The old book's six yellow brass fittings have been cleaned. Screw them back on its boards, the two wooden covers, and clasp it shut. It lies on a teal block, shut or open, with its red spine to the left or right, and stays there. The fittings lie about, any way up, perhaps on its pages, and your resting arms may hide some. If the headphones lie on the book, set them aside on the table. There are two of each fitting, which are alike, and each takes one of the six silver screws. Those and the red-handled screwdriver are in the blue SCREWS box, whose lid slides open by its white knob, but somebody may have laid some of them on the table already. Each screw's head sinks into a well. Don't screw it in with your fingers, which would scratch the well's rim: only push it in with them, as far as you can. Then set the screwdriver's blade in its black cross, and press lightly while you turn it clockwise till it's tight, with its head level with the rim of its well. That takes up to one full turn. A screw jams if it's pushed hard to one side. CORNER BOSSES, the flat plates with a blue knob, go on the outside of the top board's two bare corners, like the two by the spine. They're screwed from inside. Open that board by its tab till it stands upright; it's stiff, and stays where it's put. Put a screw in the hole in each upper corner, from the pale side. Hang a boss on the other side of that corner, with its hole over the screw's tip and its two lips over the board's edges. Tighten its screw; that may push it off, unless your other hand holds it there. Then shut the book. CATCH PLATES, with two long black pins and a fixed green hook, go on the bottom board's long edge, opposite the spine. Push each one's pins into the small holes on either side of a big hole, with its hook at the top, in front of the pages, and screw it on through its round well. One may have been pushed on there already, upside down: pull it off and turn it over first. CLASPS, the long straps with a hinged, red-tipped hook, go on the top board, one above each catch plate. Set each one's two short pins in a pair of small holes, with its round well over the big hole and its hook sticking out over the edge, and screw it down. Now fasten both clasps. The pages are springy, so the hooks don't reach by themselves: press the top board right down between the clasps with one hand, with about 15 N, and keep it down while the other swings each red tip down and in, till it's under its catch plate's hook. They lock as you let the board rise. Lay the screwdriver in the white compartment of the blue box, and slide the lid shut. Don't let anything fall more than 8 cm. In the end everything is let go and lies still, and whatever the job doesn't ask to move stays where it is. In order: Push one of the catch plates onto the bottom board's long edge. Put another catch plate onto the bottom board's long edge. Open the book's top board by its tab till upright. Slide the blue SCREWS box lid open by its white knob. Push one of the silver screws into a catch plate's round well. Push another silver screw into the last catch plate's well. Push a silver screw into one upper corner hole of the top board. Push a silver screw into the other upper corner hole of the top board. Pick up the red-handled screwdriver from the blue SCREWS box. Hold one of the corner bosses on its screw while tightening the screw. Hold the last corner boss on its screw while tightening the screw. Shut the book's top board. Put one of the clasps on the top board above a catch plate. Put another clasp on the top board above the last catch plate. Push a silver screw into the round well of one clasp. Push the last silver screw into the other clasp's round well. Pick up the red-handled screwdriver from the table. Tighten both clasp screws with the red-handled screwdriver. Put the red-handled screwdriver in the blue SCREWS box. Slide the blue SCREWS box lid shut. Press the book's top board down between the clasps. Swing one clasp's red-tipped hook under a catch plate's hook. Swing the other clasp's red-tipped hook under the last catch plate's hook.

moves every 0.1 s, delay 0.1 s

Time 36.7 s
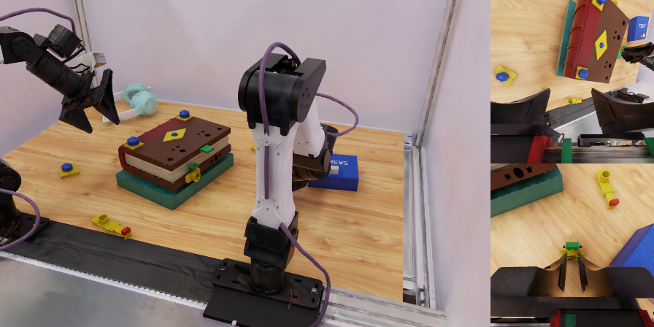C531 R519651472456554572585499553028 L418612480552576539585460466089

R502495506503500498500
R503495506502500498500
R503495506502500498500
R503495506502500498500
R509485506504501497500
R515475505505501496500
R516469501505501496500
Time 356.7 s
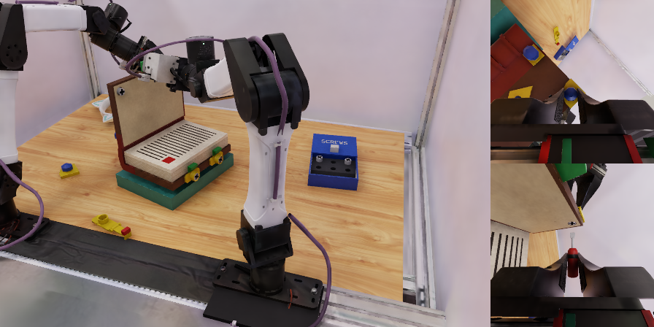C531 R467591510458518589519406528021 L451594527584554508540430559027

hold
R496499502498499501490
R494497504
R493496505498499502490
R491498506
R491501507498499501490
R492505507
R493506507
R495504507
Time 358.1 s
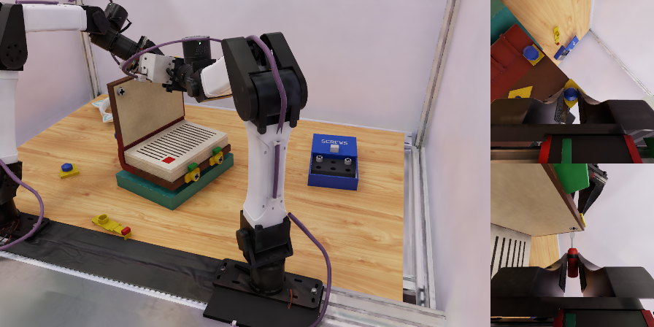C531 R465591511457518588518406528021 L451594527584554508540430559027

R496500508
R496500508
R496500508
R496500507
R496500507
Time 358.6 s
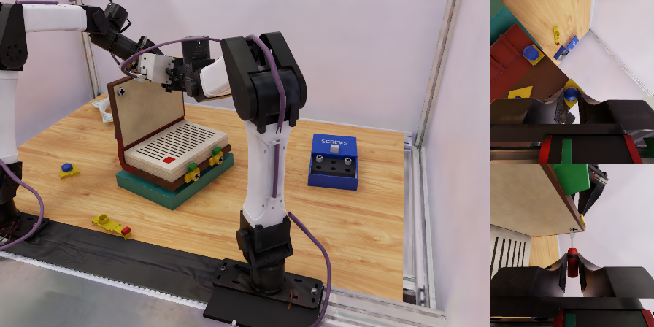C531 R464591511457518588518406528021 L451594527584554508540430559027

R496500507
R497501506
R499503503
R500504500
R500503499
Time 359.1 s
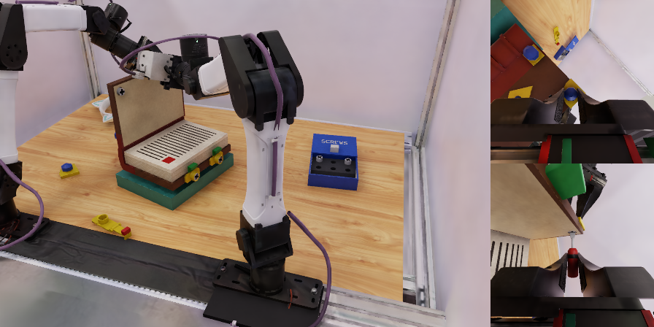C531 R463591513457518588519406529021 L451594527584554508540430559027

R500501500
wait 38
R501500501
R502500501500501499490
R503500501
R503500501
R503501501
R503501501
R502501501
R502501500
R502501500
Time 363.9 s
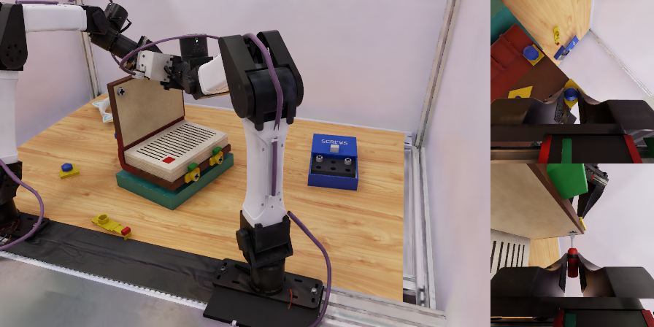C531 R463591513457519588519406529021 L451594527584554508540430559027

R502501500
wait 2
R498501499
R496501499
R496501499
R495501500
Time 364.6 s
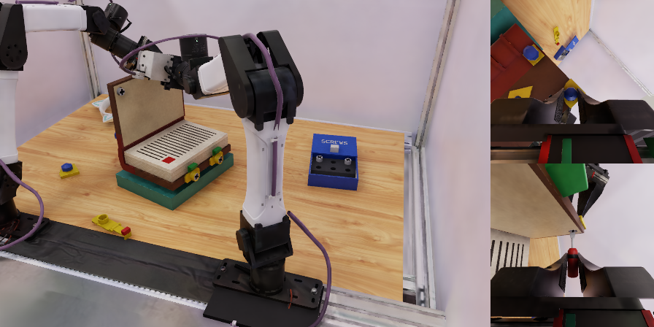C531 R464591513458519589519406529021 L451594527584554508540430559027

R494503500
R494504500498499501490
R494502500499499501490
R494498501500498501490
R494498500
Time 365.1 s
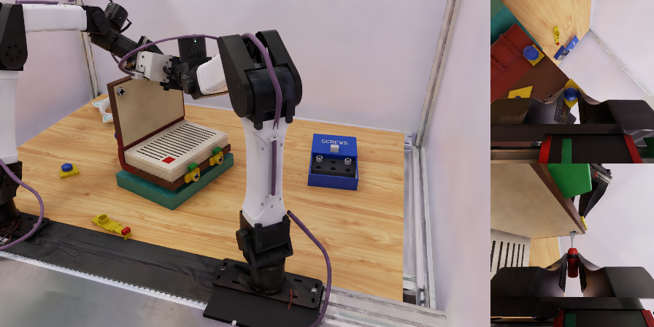C531 R463592514459520589519406530021 L451594527584554508540430559027

R493498500
R494498500
R494498500
R494498500
R494498500
R494498500
R494498500
R499502498499499501490
R504505496498499500490
R507507494
R509509493497499500490
R509510493496499500490
R508504491498498500490
R509498489501498500490
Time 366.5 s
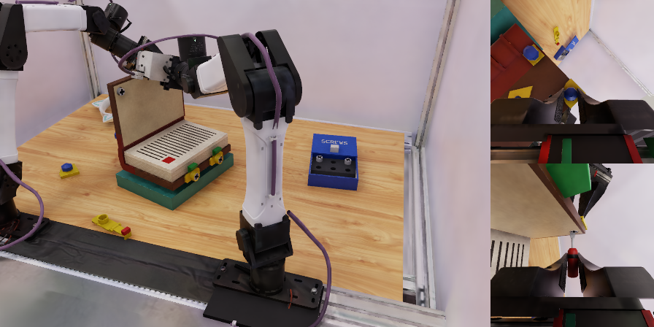C531 R463591514459520589518406530021 L451594527584554508540430559027

R509498489
R509499490
R509499492
R510500494
R510501494
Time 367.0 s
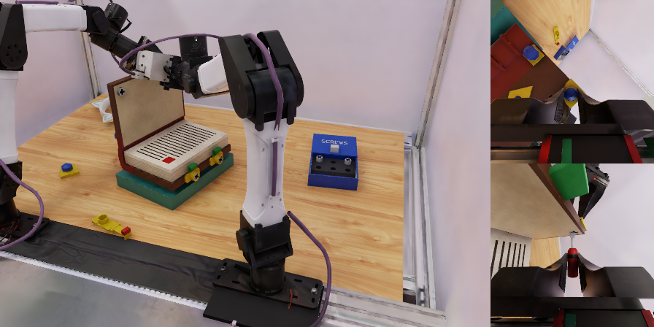C531 R463591513457520588518406530021 L451594527584554508540430559027

R510500494
R510500495
R507497498
R504498499
hold
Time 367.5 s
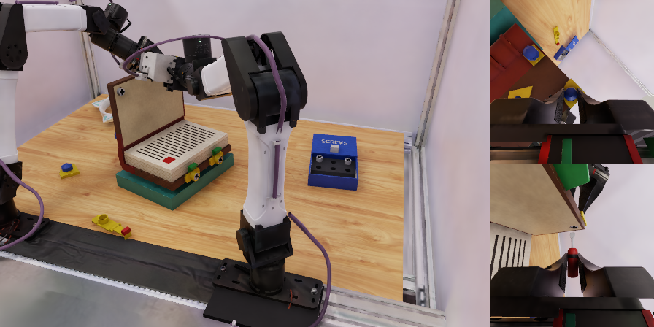C531 R466591511458519588518406529021 L451594527584554508540430559027

R500502500
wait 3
R499498503498501502490
R499496505496502503490
R497497504496501503490
R494498504497501502490
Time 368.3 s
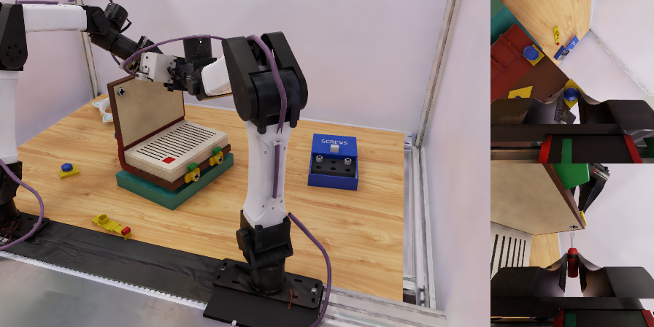C531 R466591511457520588518406530021 L451594527584554508540430559027

R493501503497500502490
R493503503497500501490
R493503504497500501490
R493503504497500501490
R493503504497501501490
R492503505497501501490
R492503505497501501490
R494503505497501501490
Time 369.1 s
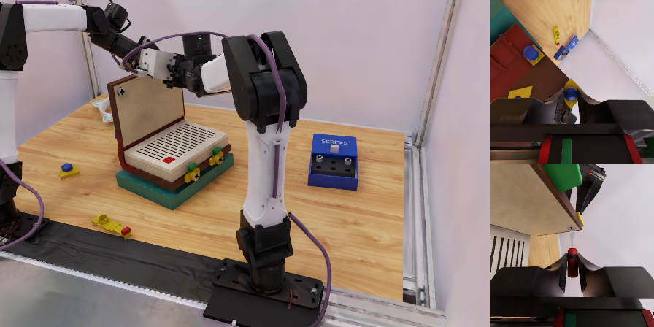C531 R465590512457520588519407530021 L451594527584554508540430559027

R494504502
R494503502
R494503502
R494503503
R495503503
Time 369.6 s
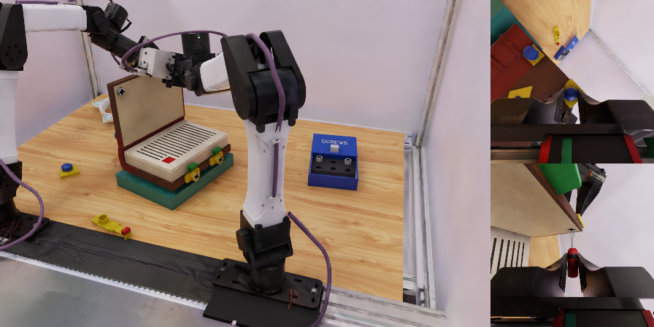C531 R464590512457520588520407531021 L451594527584554508540430559027

R496503502
R498503501
R499502501
R498502501
hold
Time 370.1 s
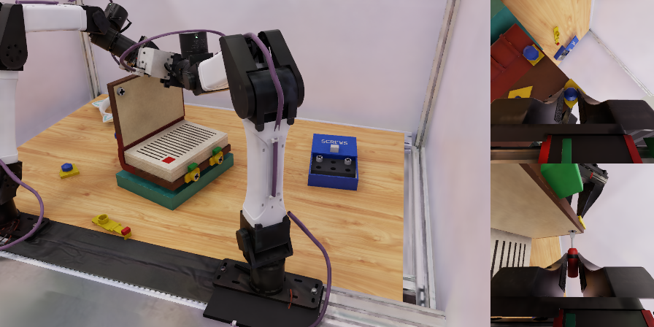C531 R464590513458521588520407532021 L451594527584554508540430559027

hold
hold
hold
hold
hold
hold
hold
hold
hold
hold
hold
hold
hold
hold
hold
R500500501
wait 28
R499500500
R499500501
R499500501
R498500501
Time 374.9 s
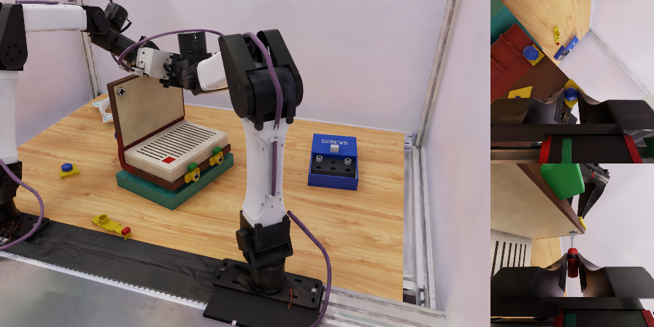C531 R463591513458522588520408532021 L451594527584554508540430559027

R497501501
R497501502
R496500502
R496500502
R496500502
R496500502
R496500502
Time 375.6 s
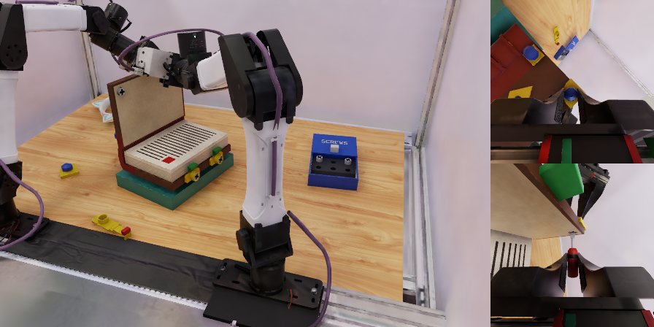C531 R463591513458522588520408533021 L451594527584554508540430559027

R496500502
R496500502
R496500502
R496500502
R500502500
R503504498499500500490
R506506497
R508507495498500500490
R508508494
R509504493
R511501492500501500490
R511501492
R510501492
R509501493
R509502494
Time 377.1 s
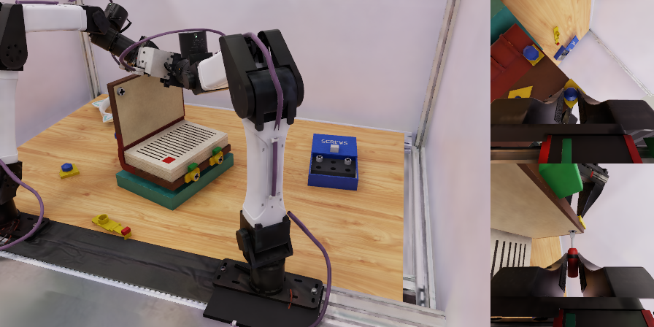C531 R464590513458522588521408532021 L451594527584554508540430559027

R509502494
R509502494
R507501495
R504500497
R501501498
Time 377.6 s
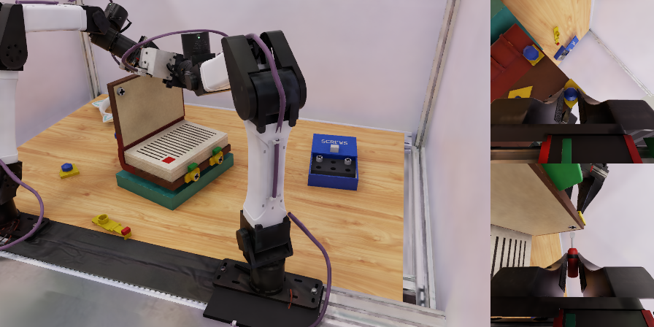C531 R466590512459521589521408532021 L451594527584554508540430559027

R500503499
R500503500
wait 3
R496503501500498499490
R492504501
R490505501500497498490
R490505502500497499490
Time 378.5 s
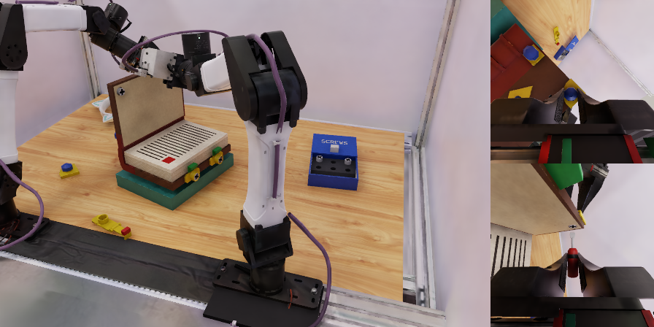C531 R466590511459522589521408532021 L451594527584554508540430559027

R492503503501498499490
R494501504501499500490
R494501504
R493502504
R492503503
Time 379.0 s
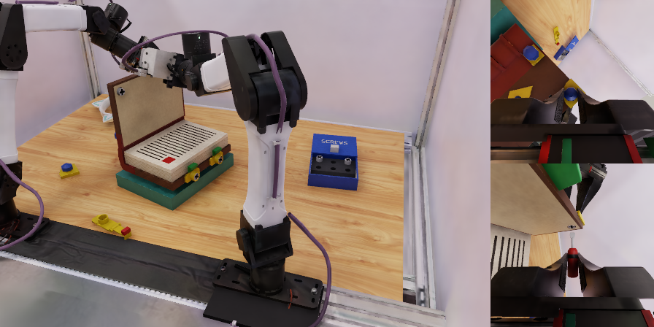C531 R466590512459521589520407531021 L451594527584554508540430559027

R491503504
R491503504
R491503504
R492503505
R491502505
R491502506
R491501506
R492500505
R492499505
R492498505
R492498505
R492497504
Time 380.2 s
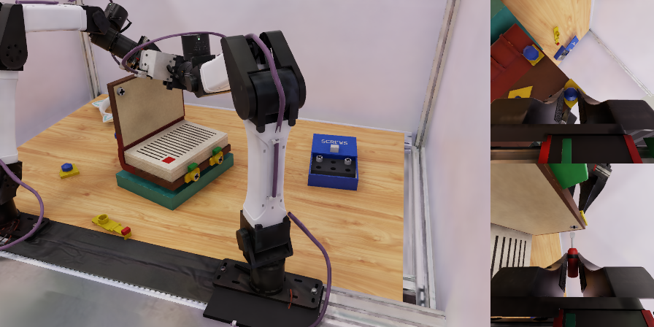C531 R465592512459522588519407532021 L451594527584554508540430559027

R493495502
R495495501
R498496500
hold
hold
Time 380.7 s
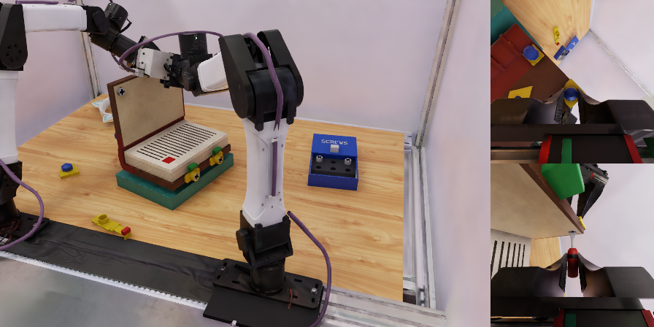C531 R463590513458521588520407531021 L451594527584554508540430559027

hold
R500501500
hold
R499501501
R499501501
R498501501
R499502501
R498501501
R498501502
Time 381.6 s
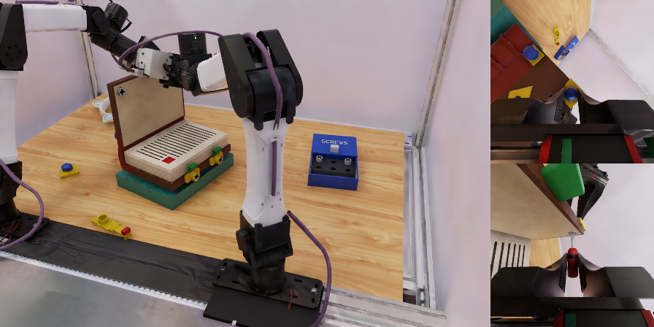C531 R463591513457521588520407531021 L451594527584554508540430559027

R498500502
R498500502
hold
hold
hold
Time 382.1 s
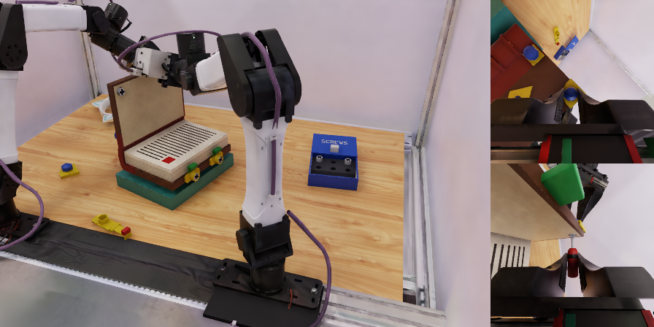C531 R462590514457520588520407531021 L451594527584554508540430559027

hold
R501502501496501502490
R501504502492501504490
R501505503488501506490
R502507503486500508490
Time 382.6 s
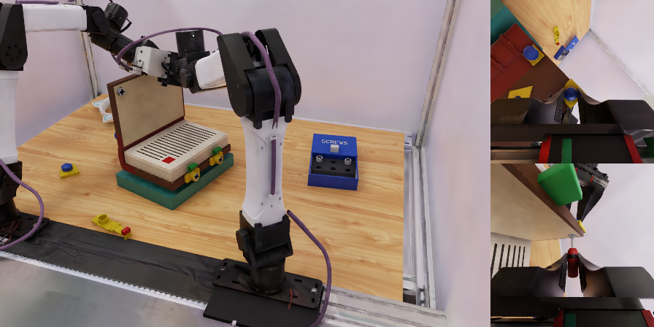C531 R462590514458524588521409535021 L451594527584554508540430559027

R501507503482500511490
R500506502479499514490
R500506501476499517490
R500506501475499519490
R500500500500500500490
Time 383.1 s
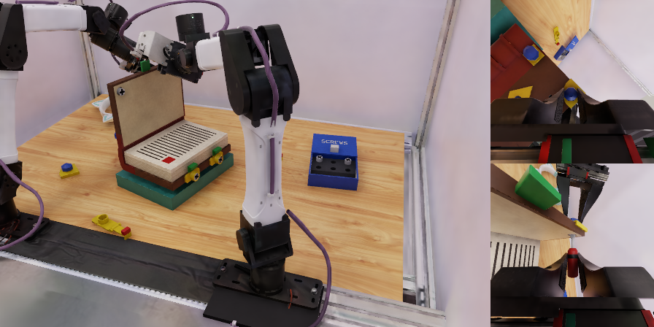C531 R462590514456537582530420553021 L451594527584554508540430559027

R500500500500500500490
R500500500503500499490
R502500501
R502500501
R501500498504501498490
R500500496509501495490
R504500495508501496490
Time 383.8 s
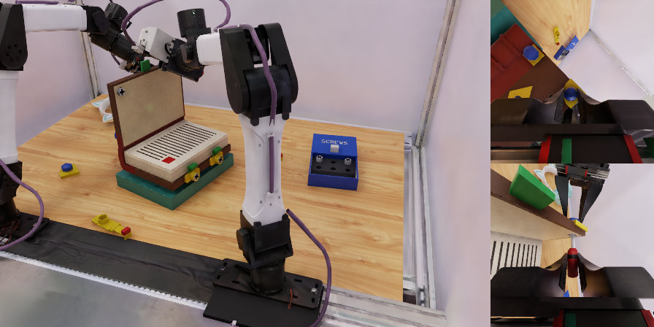C531 R462590515456537582528419552021 L451594527584554508540430559027

R507500494506500497490
R510500494
R512500492
R512500491500500500490
R515499490
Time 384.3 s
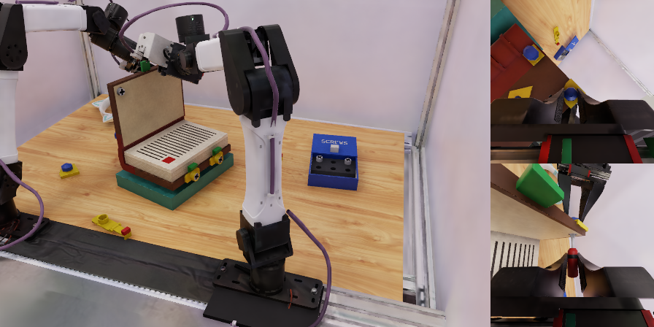C531 R463590514457534584526416547021 L451594527584554508540430559027

R515499491
R513501492
R509501493
R506503493
R505503493
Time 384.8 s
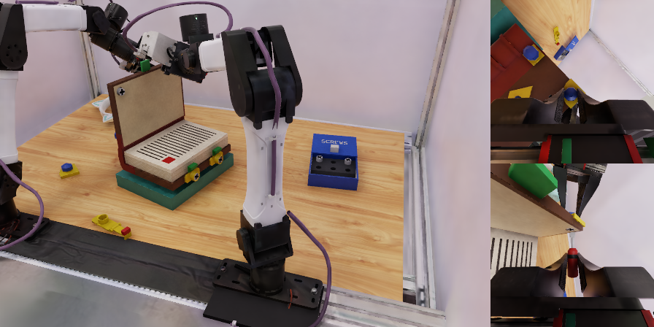C531 R465589514459533585527416546021 L451594527584554508540430559027

R506503493
R505502494
R503500496
R501501498
R500503499
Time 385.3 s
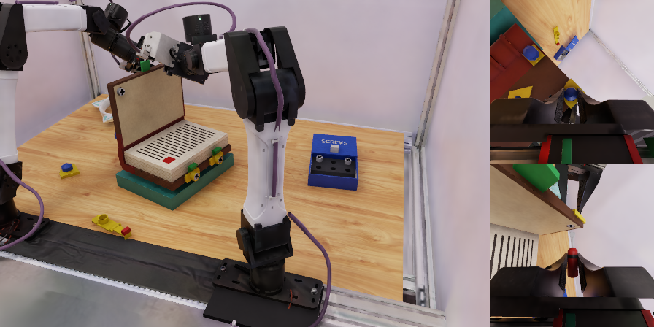C531 R466589512458533584527416547021 L451594527584554508540430559027

R500504499
R500504500
R501502500
hold
hold
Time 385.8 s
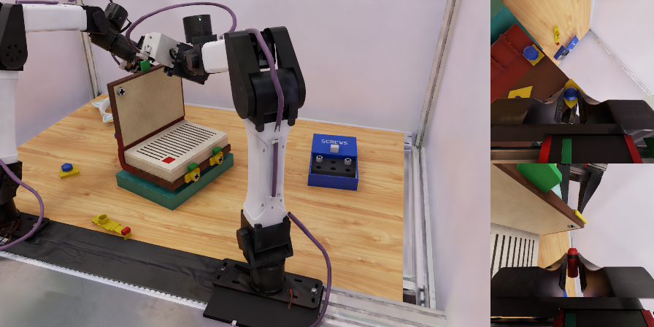C531 R466590512457534584527416547021 L451594527584554508540430559027

hold
hold
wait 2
L500500500499500500517
L500500500499500500517
L500500500499500500516
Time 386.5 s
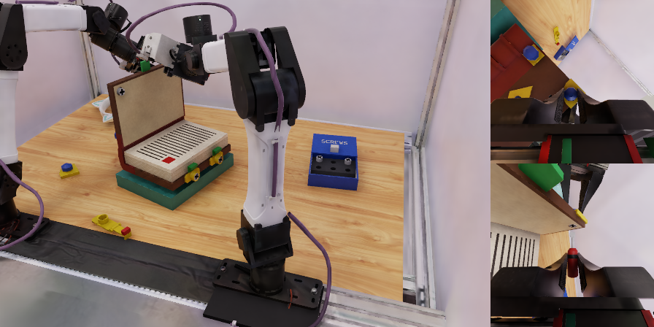C531 R466590512457534584527416548021 L451593527584554508540430559040

hold
hold
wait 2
L490497506500500500500
L481494510
L474494513
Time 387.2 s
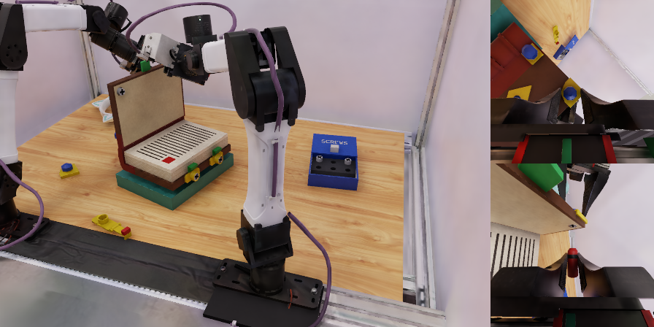C531 R466590512457534584527416548021 L451591527585552508539428558042

L469501514
L461514509501498507500
L456524502504496514500
L462529493503496517500
L459533486504495521500
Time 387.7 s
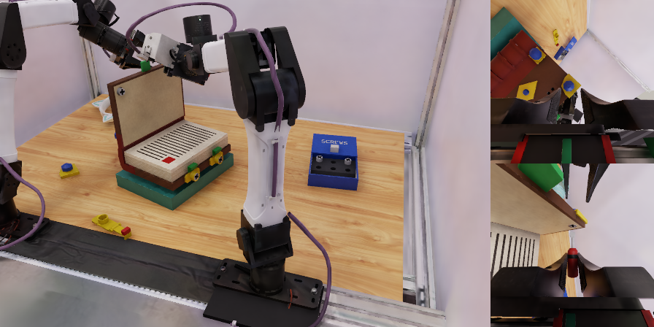C531 R466590512457534584527416548021 L441592530583556509542429556043

L454532484506494524500
L456530488506493522500
L451532489507493524500
L449535489507493526500
L454534491505494523500
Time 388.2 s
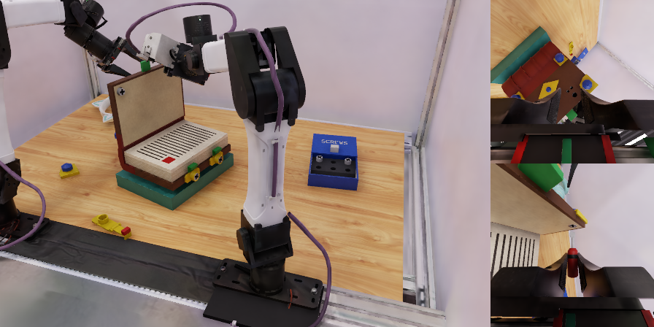C531 R466590512457534584527416548021 L431597524571569518553432551043

L451534490506493524500
L448534491509492526500
L443538487510492529500
L440536488511491530500
L451529494509493525500
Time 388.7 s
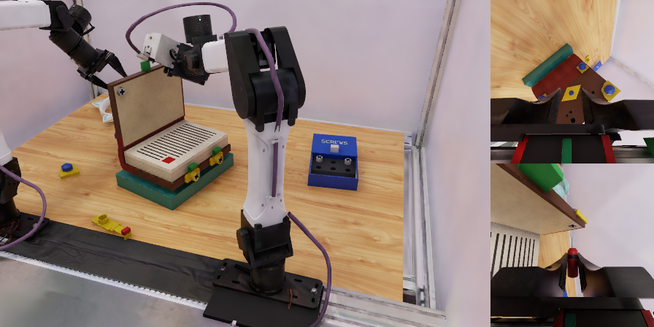C531 R466590512457534584527416548021 L418605518552581528565441548043

L452531494509493525500
L452534493510493527500
L447539487510492530500
L445537486512492532500
L446535487513491532500
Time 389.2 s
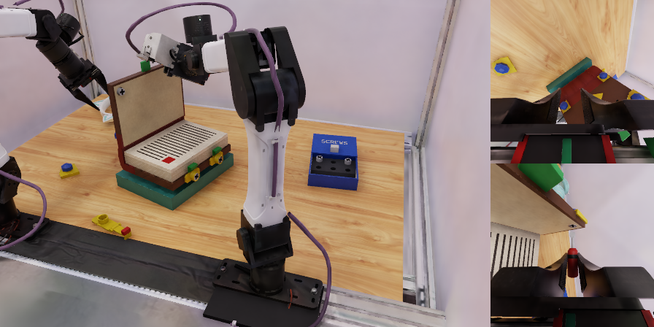C531 R466590512457534584527416548021 L406613513533586538574451547043

L448536487513491533500
L450537487512490533500
L451536488512489532500
L453536488513489532500
L454535487514488532500
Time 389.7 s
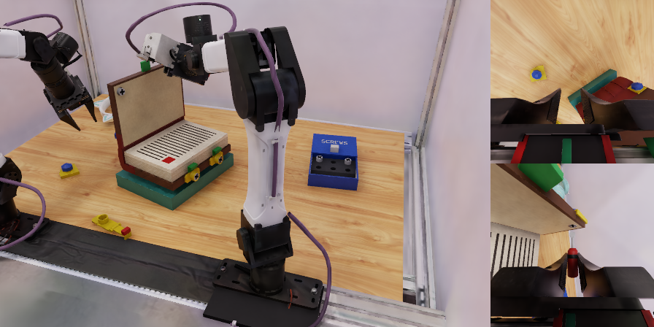C531 R466590512457534584527416548021 L395625505506586550584468545043

L458533487514488531500
L462528490513487529500
L465523493513487526500
L468515499510487520500
L470513499509488518500
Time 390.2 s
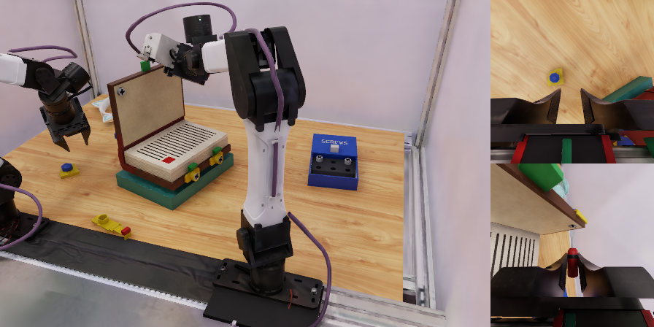C531 R466590512457534584527416548021 L389636498482578560588486545043

L472512498508489517500
L474516494507491517500
L474516493506491517500
L473514495506491516500
L474512496506491516500
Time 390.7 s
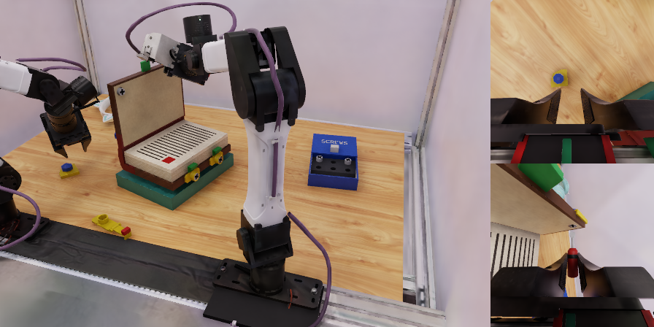C531 R466590512457534584527416548021 L389639496474573563587490548043

L473512495506492516500
L473511495506492516500
L473508496505493515500
L474505498505494513500
L474504499504494513500
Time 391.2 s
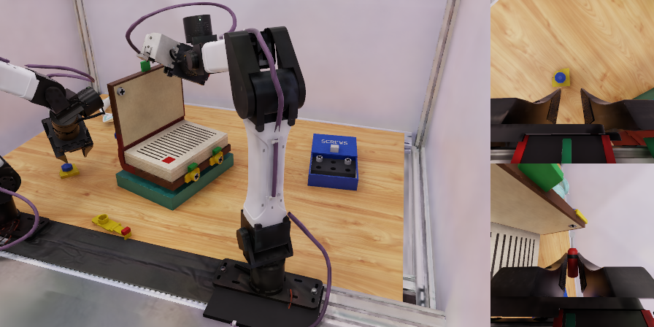C531 R466590512457534584527416548021 L388642495469570564586492550043

L474504498503495512500
L475504498503495512500
L475504498503496512500
L477502499503496511500
L482499501503497509500
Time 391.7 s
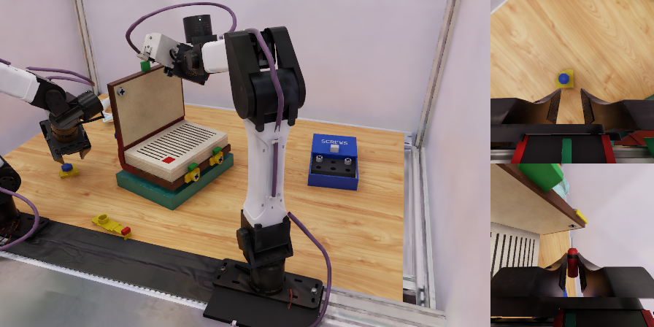C531 R466590512457534584527416548021 L385644494465569564586496552043

L488496503503497507500
L491497502502498505500
L494498500501499503500
L497499499
hold
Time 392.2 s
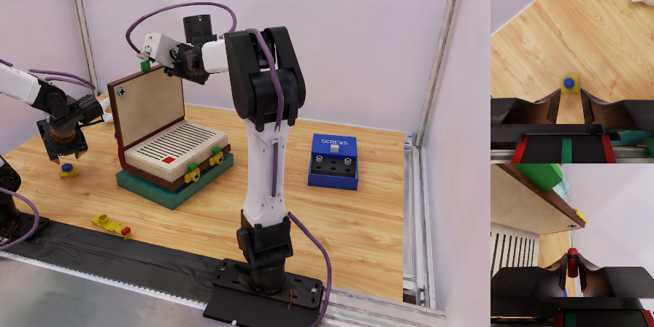C531 R466590512457534584527416548021 L382643495460564565585499553043

hold
hold
hold
hold
hold
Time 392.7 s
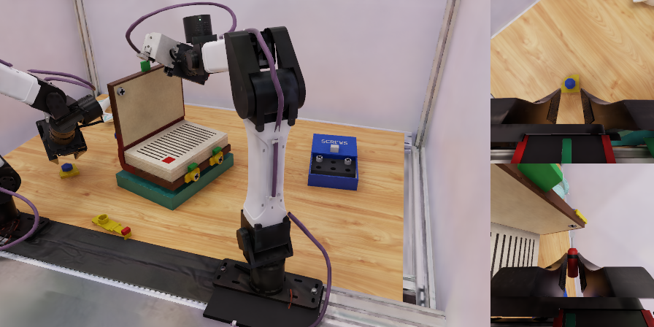C531 R466590512457534584527416548021 L382643495460564565585499553043

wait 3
L498507504498499500500
L495512507497499501500
L494516509496499501500
L498514509496501500500
L503512509498502499500
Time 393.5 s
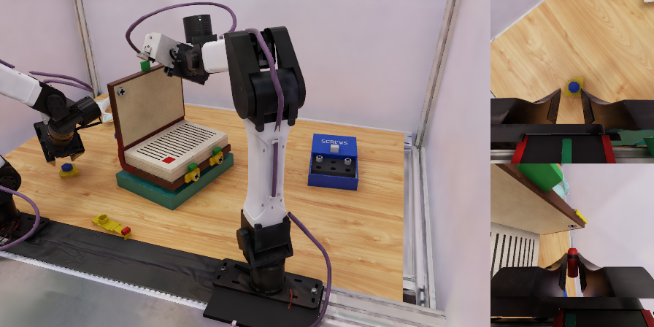C531 R466590512457534584527416548021 L378646496455565562583503556043

L505510508499503498500
L504512508500503499500
L503512507
L504511508
L502512507
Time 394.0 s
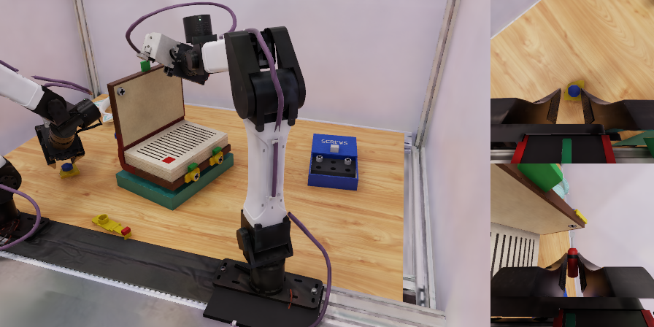C531 R466590512457534584527416548021 L378649497455564563583503556043

L504509507
L505506506
L507504505499502498500
L506503504
L506503504
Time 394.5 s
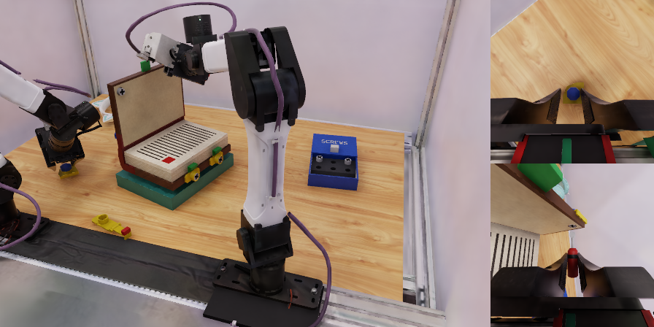C531 R466590512457534584527416548021 L377650498455564563583504556043

L506502504
L506502504
L505500504
L505501503
L505500501
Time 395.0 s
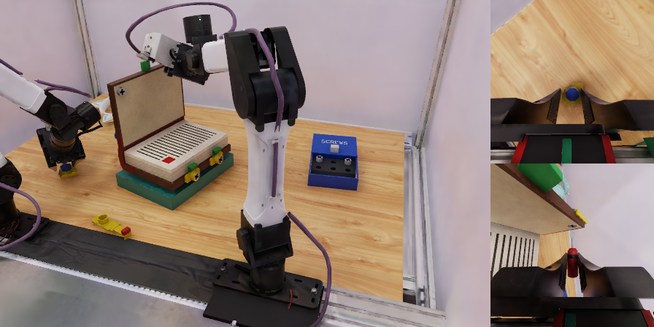C531 R466590512457534584527416548021 L377651499456564563583504555043

L504500501
L503501500
L502500499
hold
hold
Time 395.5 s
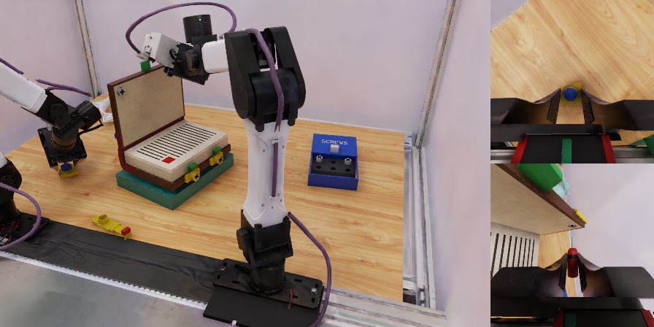C531 R466590512457534584527416548021 L378651499457565563584503555043

hold
hold
hold
R492500487502500499490 L499500499500500501460
R484499475504500497490 L499500499500500501460
